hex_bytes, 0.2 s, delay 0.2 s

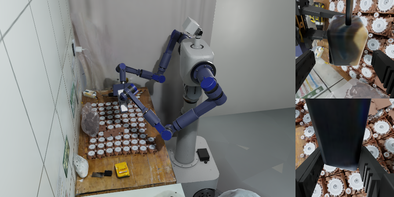R -174 1122 1570, 6 74 -67, -98 19 12, 30. L -181 1074 1497, -13 71 69, 20 70 -68, 58. Camera 1291, 0 56 83, 100 0 0

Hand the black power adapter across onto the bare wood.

800800800800800800FFF7FF80282A80080080051A
